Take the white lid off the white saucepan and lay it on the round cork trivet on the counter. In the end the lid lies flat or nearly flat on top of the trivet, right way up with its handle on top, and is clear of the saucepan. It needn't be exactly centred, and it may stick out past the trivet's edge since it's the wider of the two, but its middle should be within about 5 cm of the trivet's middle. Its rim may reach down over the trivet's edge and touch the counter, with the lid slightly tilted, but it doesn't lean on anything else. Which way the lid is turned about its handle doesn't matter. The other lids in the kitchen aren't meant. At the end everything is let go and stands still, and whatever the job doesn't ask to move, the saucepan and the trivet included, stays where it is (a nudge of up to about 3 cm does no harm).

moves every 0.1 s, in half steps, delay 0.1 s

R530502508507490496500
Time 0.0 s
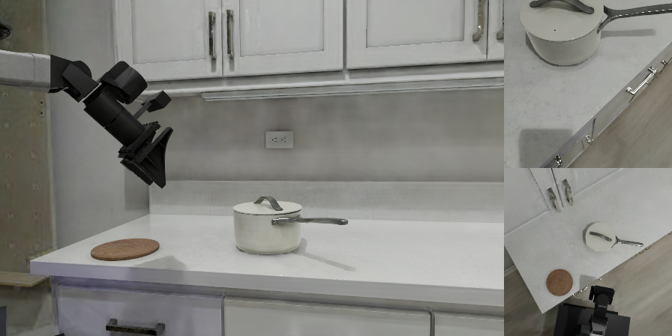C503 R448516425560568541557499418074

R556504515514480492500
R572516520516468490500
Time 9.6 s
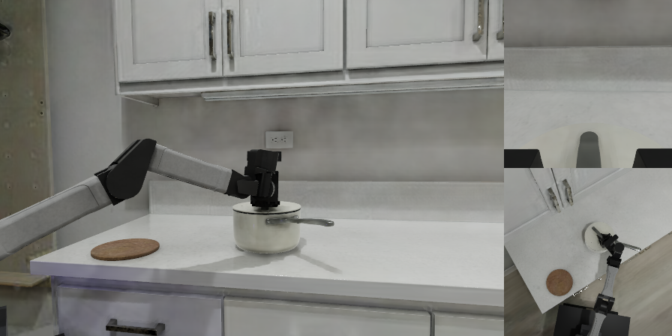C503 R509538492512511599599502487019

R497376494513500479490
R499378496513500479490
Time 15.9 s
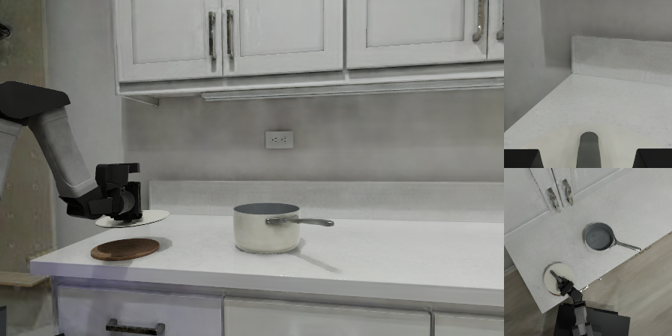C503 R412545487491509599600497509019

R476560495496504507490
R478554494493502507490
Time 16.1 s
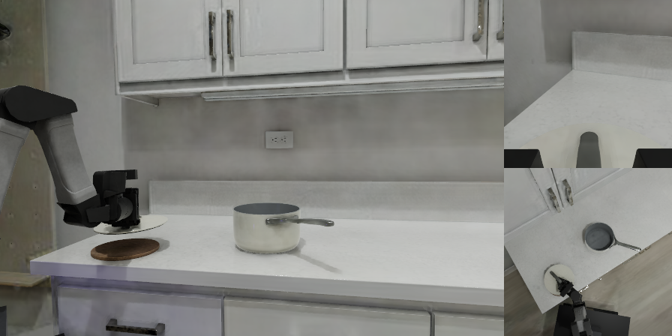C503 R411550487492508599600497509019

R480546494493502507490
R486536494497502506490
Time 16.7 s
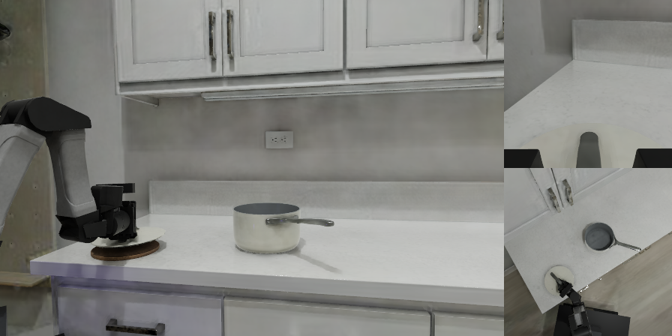C503 R409558487492509599600498508019

R486526494497500506490
R486526494497500506490
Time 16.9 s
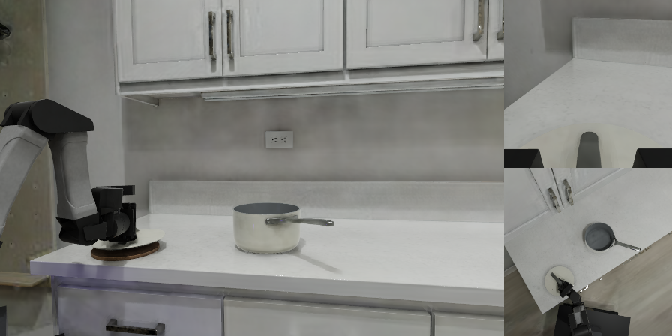C503 R409559487493509599600498508019

R487522495496500507490
R486518494496500507490
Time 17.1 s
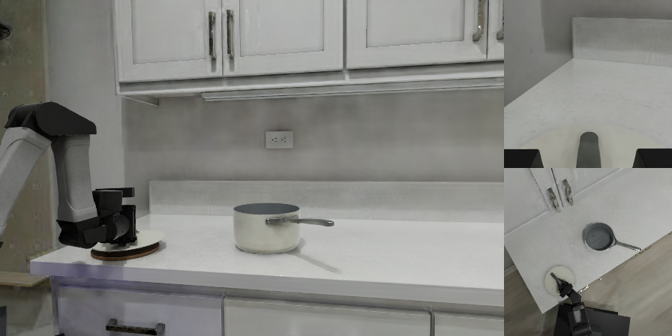C503 R409560487493509599600498508019

R487510495497500506490
R487508495497500506490
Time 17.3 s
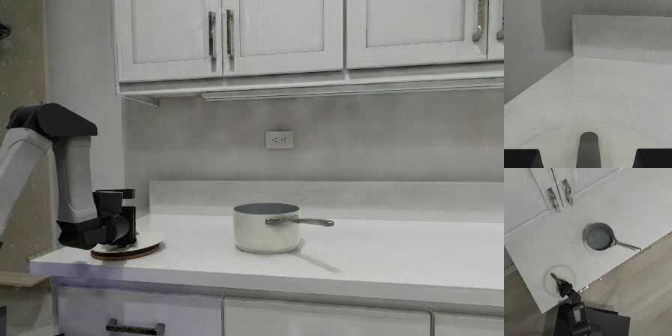C503 R409561487493509599600498508019

R489508494497500506490
R489508494497500506490
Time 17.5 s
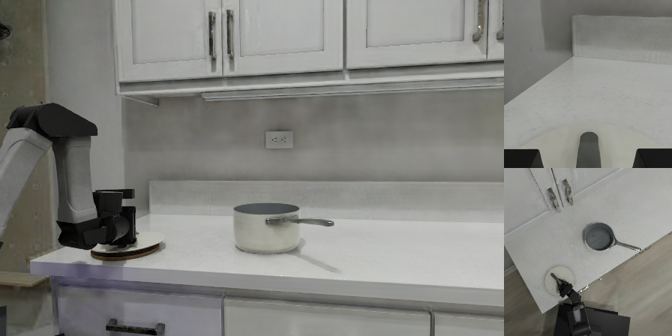C503 R409561487493509599600498507019

R490506496
R493504498
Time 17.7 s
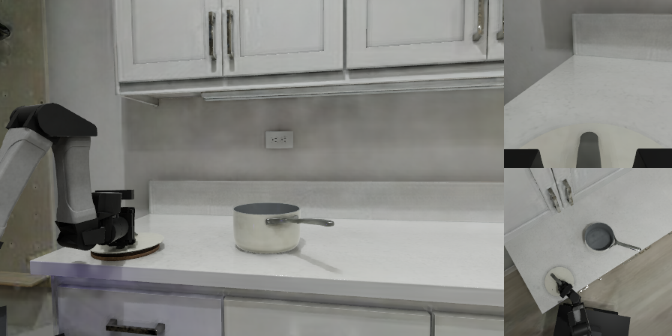C503 R408562486493510599600500508019

hold
hold
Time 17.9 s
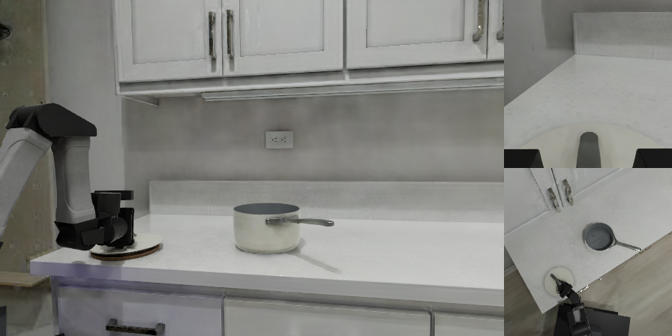C503 R407562486492510599600500508019

hold
hold
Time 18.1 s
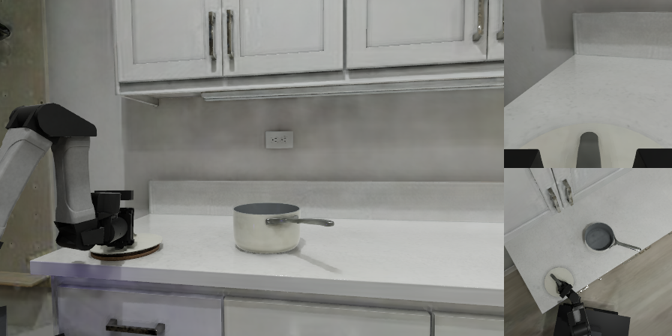C503 R407562486493510599600501507019

R500506500
R500508500
R500508500499500499534
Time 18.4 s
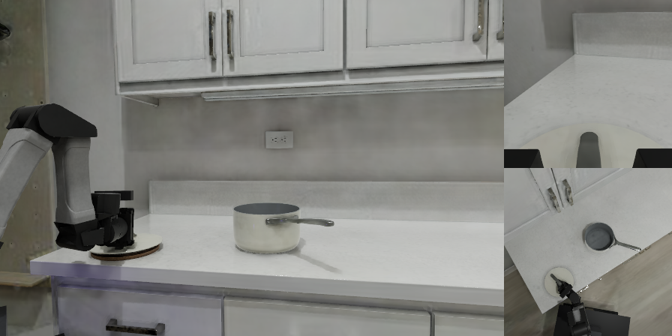C503 R407562486493510599600501507019

R500504500499500499534
R500500500500498500530
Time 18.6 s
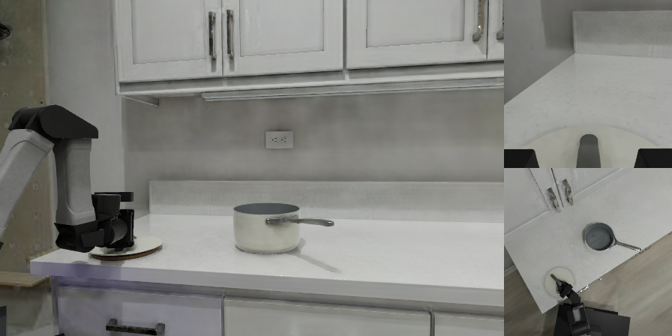C503 R407563486493510599600500507033

R500508497496498501508
R501508499
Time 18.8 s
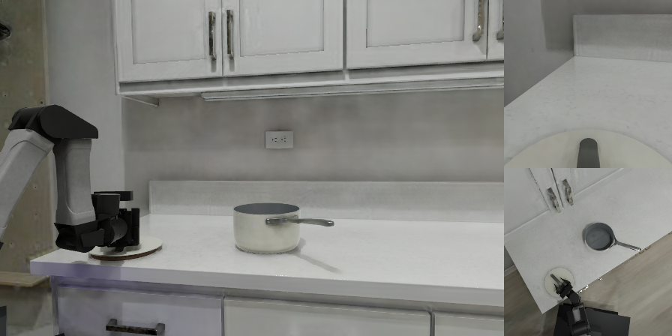C503 R407562486493509599600500507054

R500500500500500500500
R500500500
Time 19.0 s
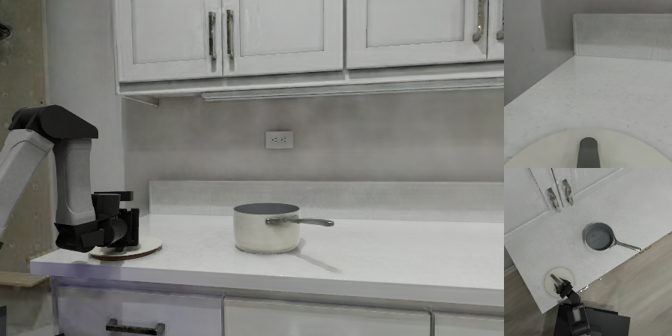C503 R407562486493509599600500507052

hold
hold
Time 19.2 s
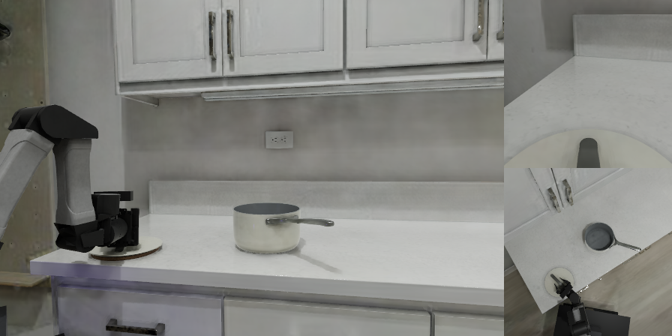C503 R407562486493509599600500507052

R499504499
R499504499
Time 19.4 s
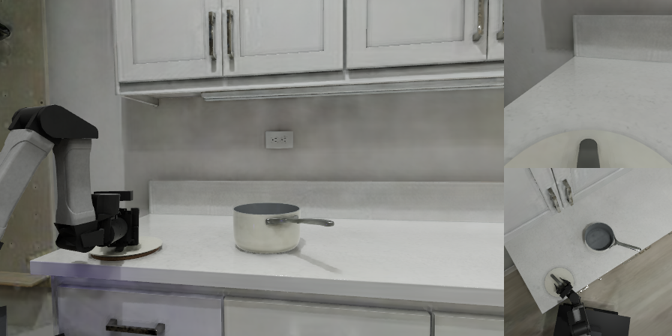C503 R407562486493509599600500507052

R500482494
R499460490
R504426466
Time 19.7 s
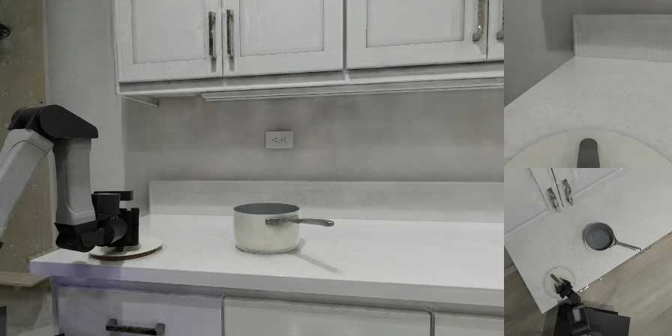C503 R407562486493510599600500507052

R507396444
R507404424
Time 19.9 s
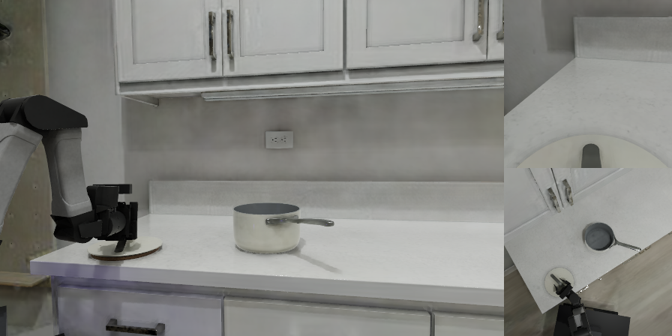C503 R407556484493511599600501507052

R508424412
R500466436
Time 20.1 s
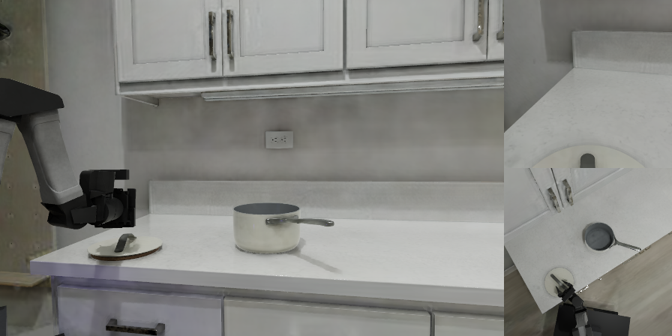C503 R408546478494508600600500506052

R494492464497494500500
R490508484496494501500
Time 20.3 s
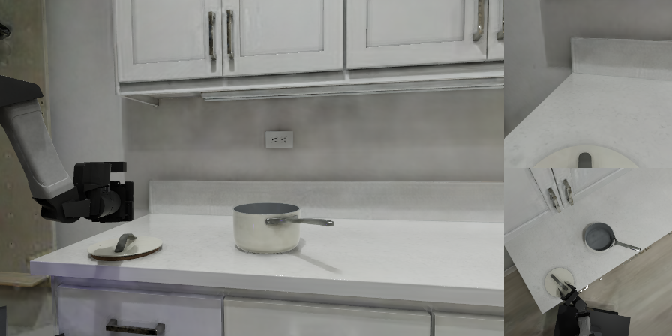C503 R409542474495507600600500505052

R493510487496496501500
R497506489
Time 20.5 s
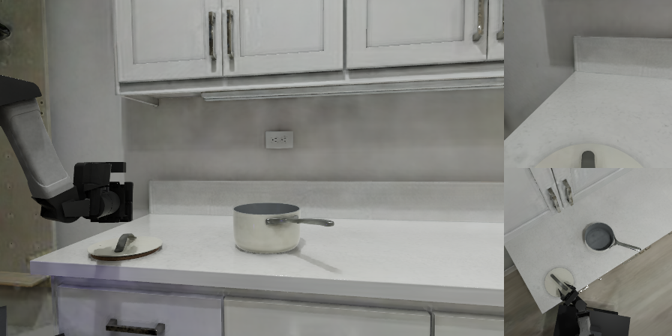C503 R408543473493508599600500507052

R497506489
R499504490
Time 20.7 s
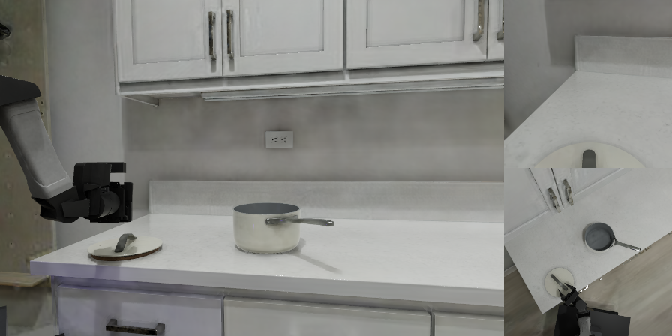C503 R408543473493508599600501507052

R497502494
R500500497
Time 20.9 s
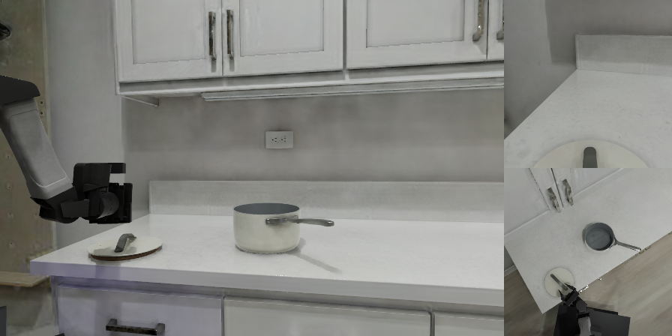C503 R408543472492509599600501507052

hold
hold
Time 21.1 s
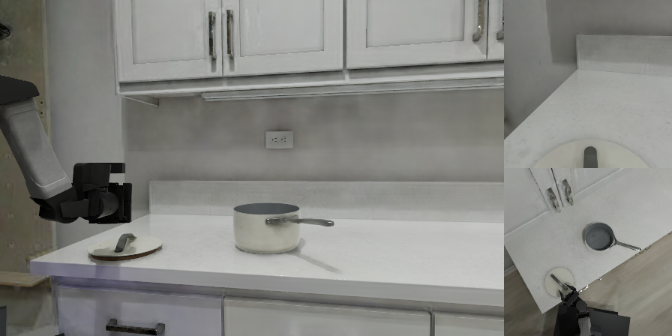C503 R408543472492509599600500508052

hold
hold
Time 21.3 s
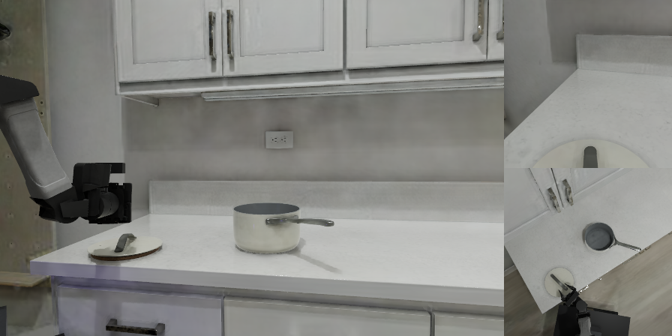C503 R408543472492509599600500508052

hold
hold
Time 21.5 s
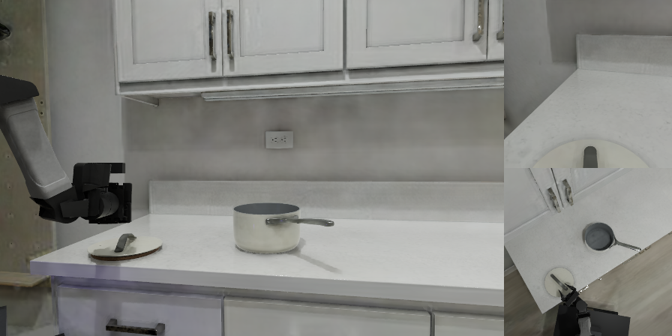C503 R408543472492509599600500508052

hold
hold
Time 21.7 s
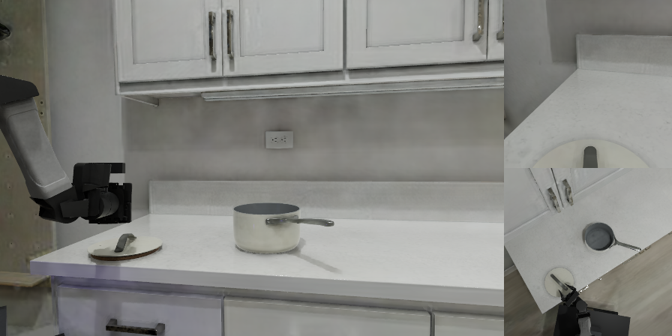C503 R408543472492509599600500508052

hold
hold
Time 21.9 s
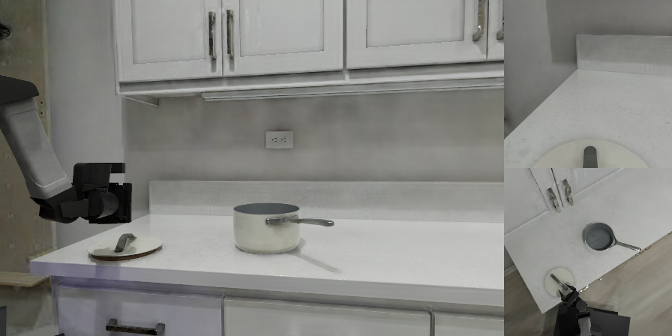C503 R408543472492509599600500508052

hold
hold
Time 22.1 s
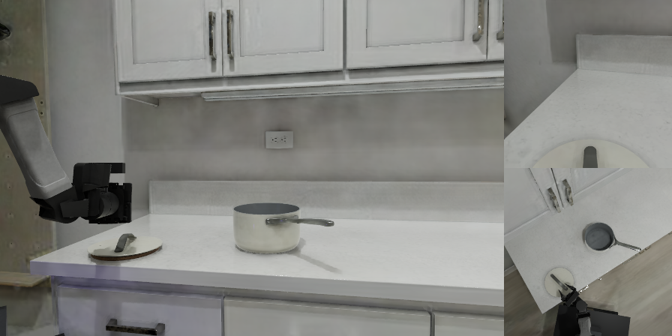C503 R408543472492509599600500508052

hold
hold
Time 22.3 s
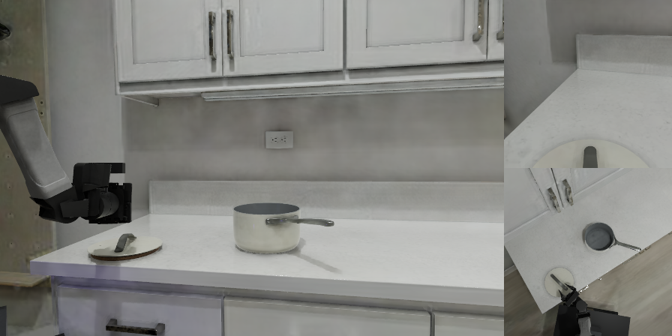C503 R408543472492509599600500508052

done
